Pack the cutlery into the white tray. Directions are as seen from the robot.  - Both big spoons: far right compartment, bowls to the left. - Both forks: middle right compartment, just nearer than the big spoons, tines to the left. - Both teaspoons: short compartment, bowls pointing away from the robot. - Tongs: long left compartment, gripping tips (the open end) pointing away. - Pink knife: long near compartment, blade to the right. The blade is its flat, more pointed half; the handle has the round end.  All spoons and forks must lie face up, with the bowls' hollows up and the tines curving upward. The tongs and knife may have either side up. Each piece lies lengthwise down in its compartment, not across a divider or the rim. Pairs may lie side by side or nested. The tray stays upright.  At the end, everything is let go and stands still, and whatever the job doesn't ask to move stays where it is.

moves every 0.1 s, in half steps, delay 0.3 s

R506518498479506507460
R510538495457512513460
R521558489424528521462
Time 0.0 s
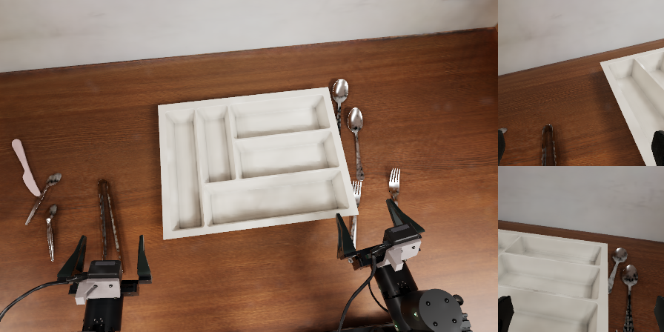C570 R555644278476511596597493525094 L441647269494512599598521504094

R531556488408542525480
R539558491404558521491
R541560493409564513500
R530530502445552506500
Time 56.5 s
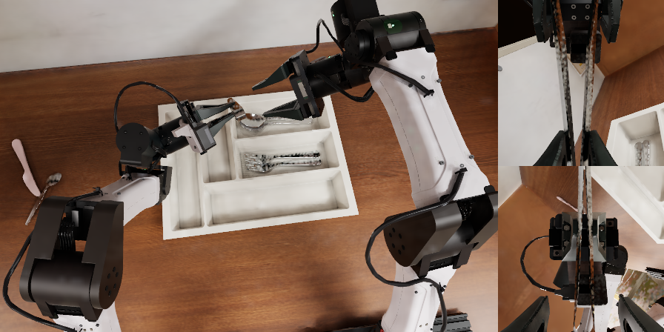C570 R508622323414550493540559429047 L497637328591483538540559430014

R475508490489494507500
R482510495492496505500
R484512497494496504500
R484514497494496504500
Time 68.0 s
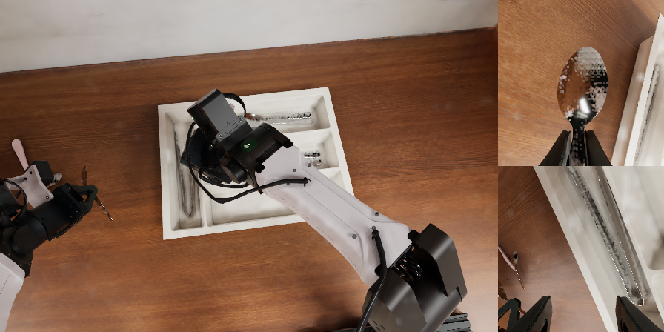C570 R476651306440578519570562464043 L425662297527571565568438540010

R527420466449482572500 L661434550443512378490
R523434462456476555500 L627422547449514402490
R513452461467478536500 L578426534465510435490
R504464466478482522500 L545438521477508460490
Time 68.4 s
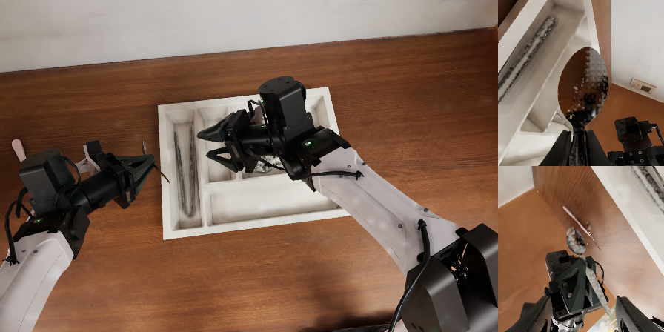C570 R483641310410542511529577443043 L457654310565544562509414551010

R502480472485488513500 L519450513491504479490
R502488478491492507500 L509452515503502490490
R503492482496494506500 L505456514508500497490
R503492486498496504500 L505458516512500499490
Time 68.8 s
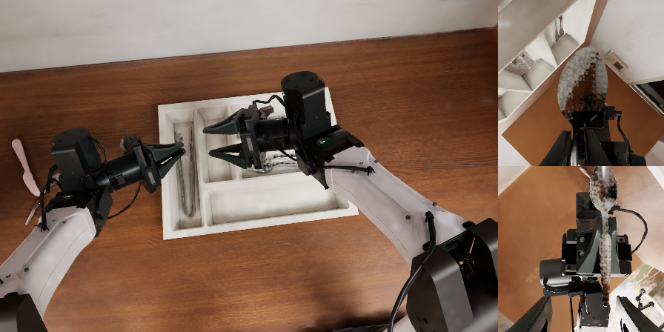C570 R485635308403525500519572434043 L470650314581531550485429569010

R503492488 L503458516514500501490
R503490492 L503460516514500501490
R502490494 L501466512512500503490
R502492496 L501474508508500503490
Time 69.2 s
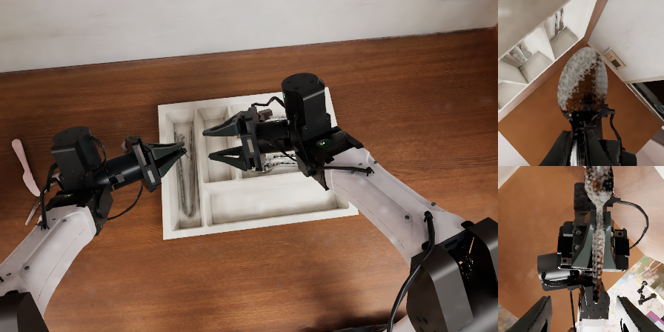C570 R485635307403524497519571432043 L470649313582530549482432571010

R500496498 L500482504506500502490
L500486500
L498490498
L498490498
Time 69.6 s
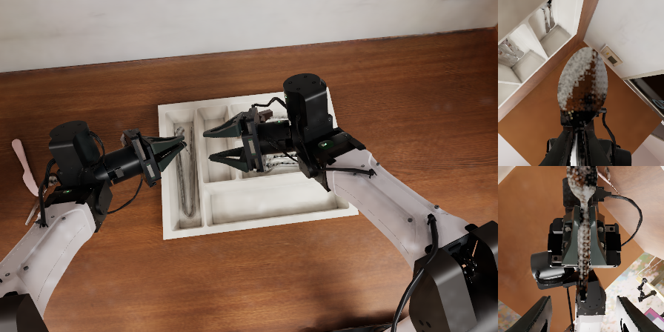C570 R485634306403523496519571432043 L471646315582528550482429568010

L498490500
L498494500
hold
hold
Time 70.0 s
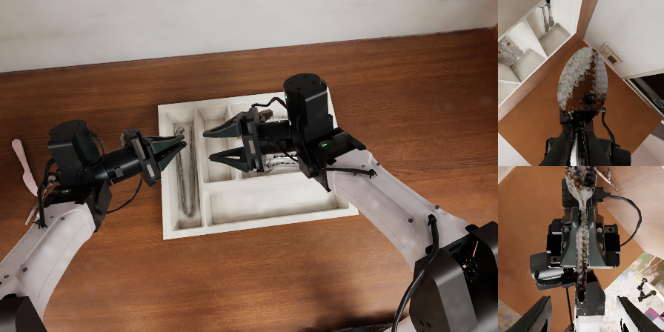C570 R485633306403522496519571432043 L471645315582528550483429568010

hold
R486504501
R472504500
R450510500
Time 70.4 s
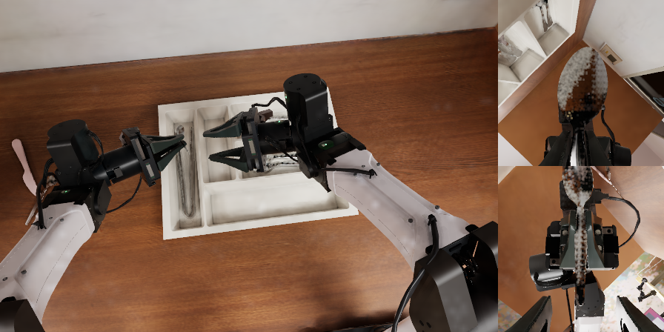C570 R485633306403522496519571432043 L471644315582527550483428567010

R428518499
R424524501496502496500
R433530511494504496500
R457524517496506496500
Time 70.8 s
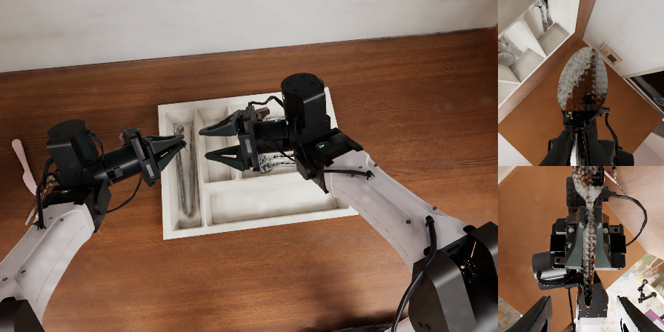C570 R482632306402521497518573434043 L471644315582527550483428567010

R472516520498506496500
R483512517498506498500
R483512515
R483514513
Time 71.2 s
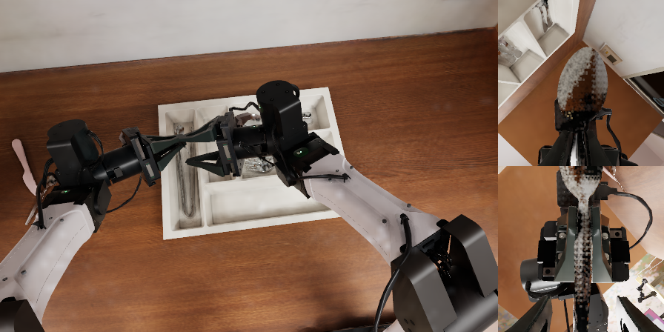C570 R475634304402522496519572433043 L471644315582528550483428567010

R483518509
R485514507
R492506505
R496500504
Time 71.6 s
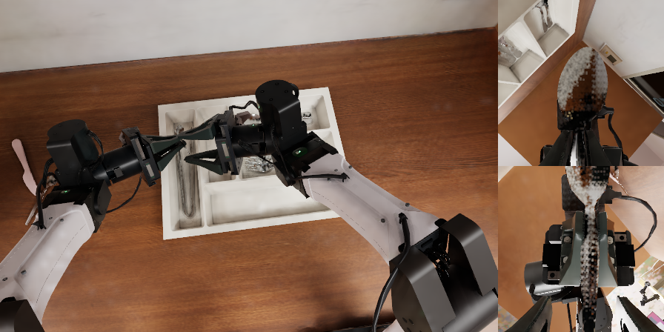C570 R474634306402522498517572433043 L471644315582528550483428567010

hold
hold
hold
hold
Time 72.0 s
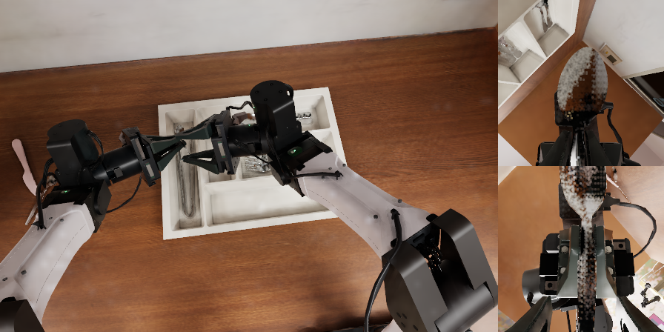C570 R472635306403523498518571432043 L471644315582528550483428567010

R500500500500498500460
R500500500500498500460
R500500498500498500480
R500498500502500500491
R500498500502500500491
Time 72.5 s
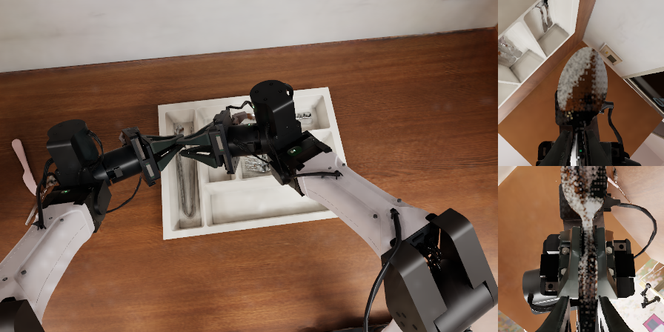C570 R472636306403523498518571432015 L471644316582528550483428567010

R500498500502500500491
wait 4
L502502498500500498540
L502500498500500498540
L502502498498500498527
L502506496
L502504496
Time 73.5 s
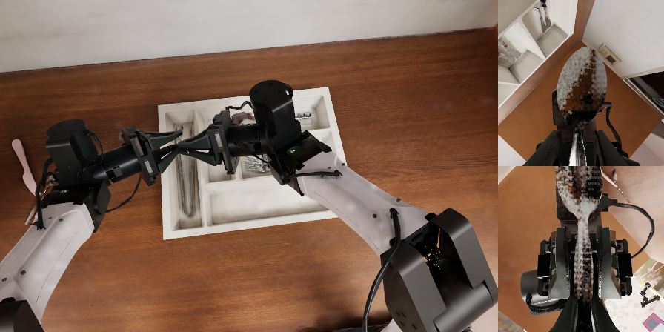C570 R472636306403523498518571432009 L470643316582527551483427566035

L502506496
L502504498
hold
hold
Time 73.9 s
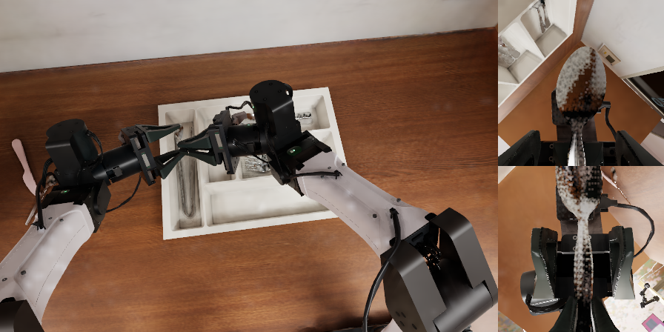C570 R472636306403523498518572433009 L470644316582527551482428567049

R510496501 L487498491500500502500
R518496501 L473494482500498506500
R532502504507504492491 L436494469511494519500
R546510505511508485491 L400490463528490532500
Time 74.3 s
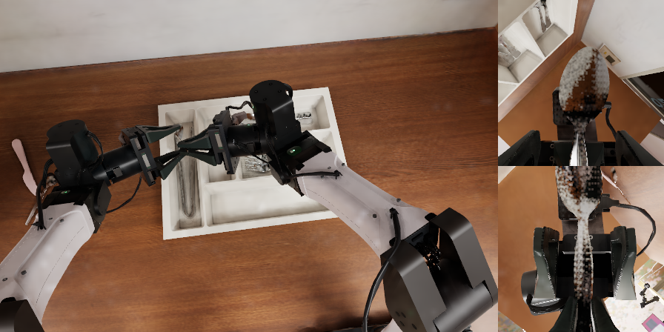C570 R472636306403523498518572433009 L470644316582527551482428567049

R545522515530514468491 L372506465550492558500
R544530527547518455491 L366522470564498579500
R537546539565512437491 L348542473574508610486
R531552548576506421491 L330556470579516632486
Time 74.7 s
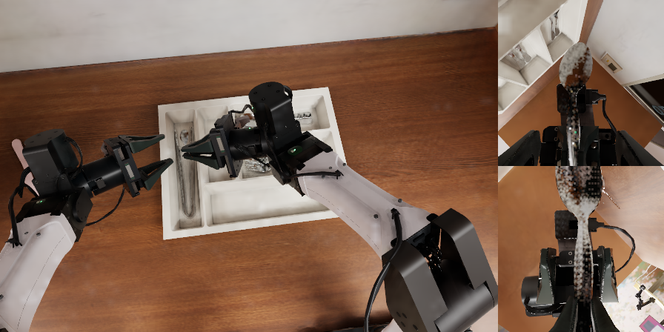C570 R474640305405530498523569431009 L461644310577533554484428567049

R524558550581488408491 L314560470575532650493
R524572550580478397491 L306560470567544659500
R532594554572462387491 L294560469554562666500
R542610553565454376491 L280566470542574671500
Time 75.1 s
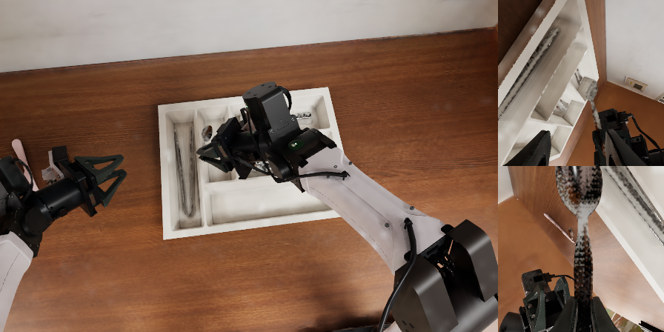C570 R479648308420559512545571446009 L438650303560546565520412544036

R542598551555448382491 L276578464526590666500
R541580549548446391491 L271584455512600663500
R537554543536456416491 L289576457501602646500
R536538535527468436491 L309570458495602630500
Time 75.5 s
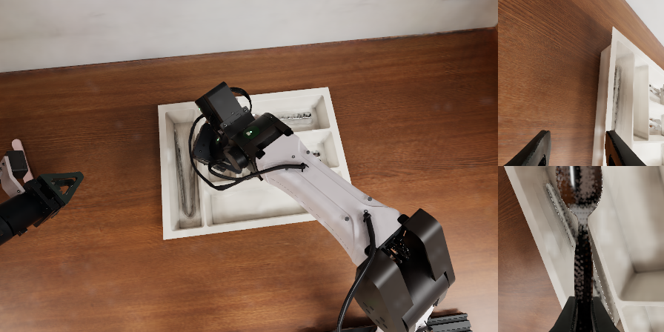C570 R480660311459589521587545480009 L413657298538562569576436516036

R532524524515482459491 L354556465491584600500
R525514516508492476491 L400542475491566570500
R520512507503498486491 L447526484493542542500
R516514503501500490491 L468518494494524524500
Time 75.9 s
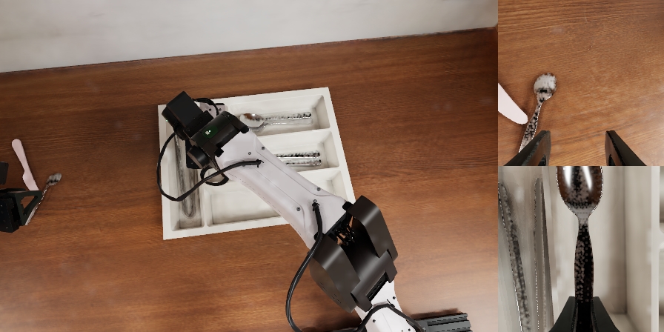C570 R482668316489595531599509508009 L386666293520578560597490480036

R514516501499500492491 L476516494495512512500
R514516499499502492491 L478514496495506508500
R512516499498502494491 L480514497496504504500
R508512499 L482516495
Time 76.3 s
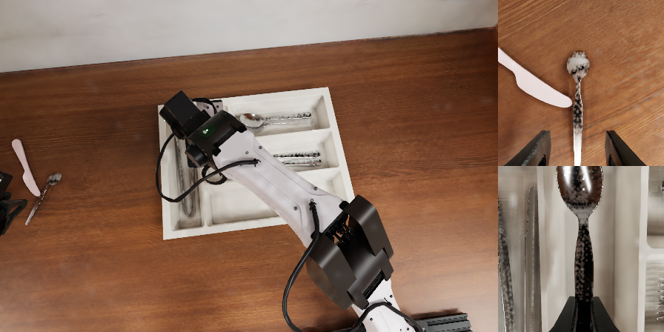C570 R483667317493594534599503511009 L380668291516582555591509460036

R506508498 L484512495
R504508498 L490508495
R504508498 L494502500
R504508498
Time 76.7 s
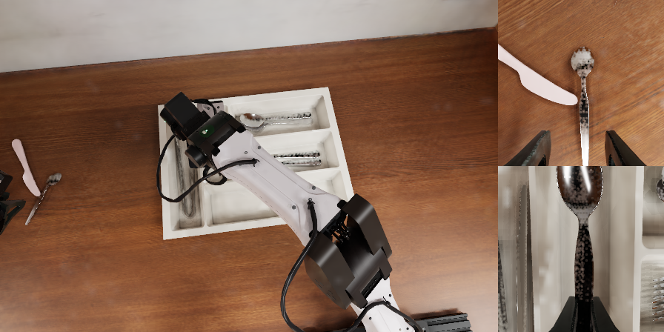C570 R484668318496594534599501511009 L378670291515583554590511457036

R504506498
R504504498
R504504498
R502504498
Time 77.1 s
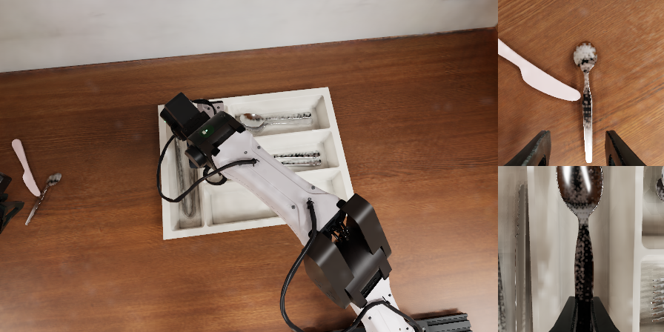C570 R484669318496594534599500511009 L377670290515584553589512457036

R502504498
hold
hold
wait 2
R500504500 L500510496498498498500
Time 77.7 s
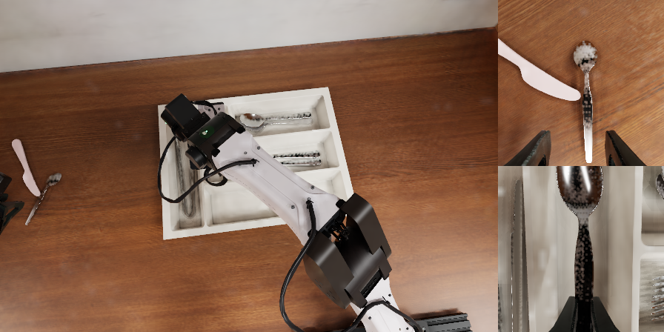C570 R484670317497594533599500511009 L377670290515584553589512457036

R500512498 L499520492
R498530500 L499550490494498494500
R498542500 L499576488491498489500
R498554500 L505592488489500487500
R500562498 L509590491489500487500
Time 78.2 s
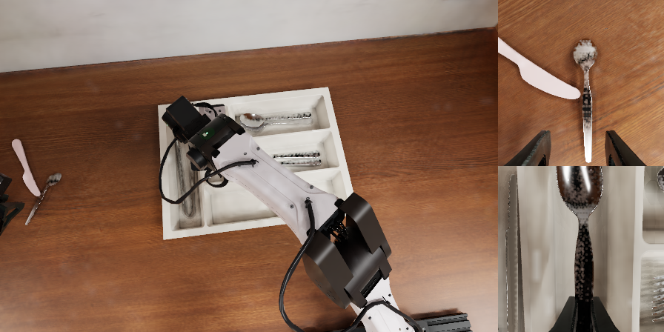C570 R485672317497594533599499511009 L376672290515584553590511457036

R500554498 L509564493493500491500
R500544498 L508544495496500496500
R500522502 L506524496
R498508502 L508518495
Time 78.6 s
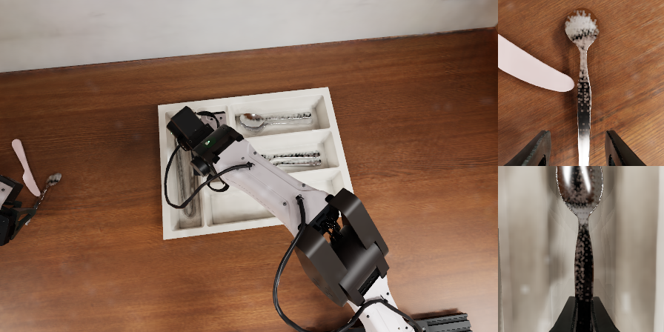C570 R485680317496594533599500511009 L376685289520585548591502458036

R498502502 L511518491
R496502502 L513518491
L513518491496502496500
L513516491
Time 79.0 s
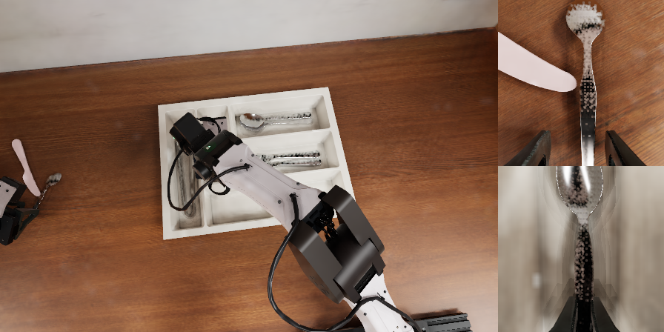C570 R485684316497594533599500511009 L375687289520585548591503458036

L511516491
L511512493
L508508495
L506506494
L506506494
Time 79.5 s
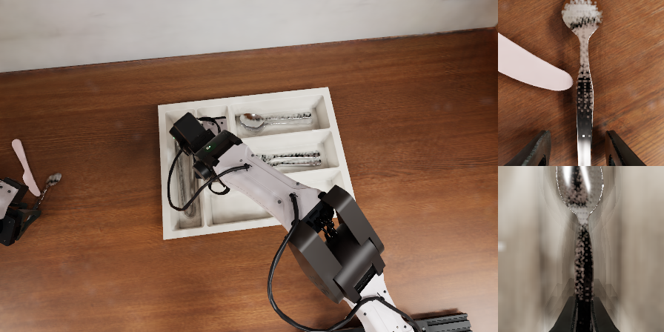C570 R485684317497594533599500511009 L376688289521585548590502457036

L506506496
L506506496
L506506496
L506506496
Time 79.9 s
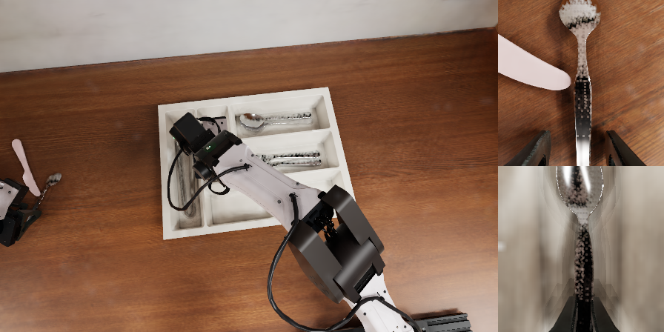C570 R485684317497594533599500510009 L376688289521585548590502457036

L506506496
L506506496
L506506496
L504506496
L504506496
L504506496
L504506496
R500500500500502500514 L502502498496500500464
R500500500500502500508 L500500500496500500464
R500500500500502500505 L500500500496498500487
R500494502 L498500500496498500492
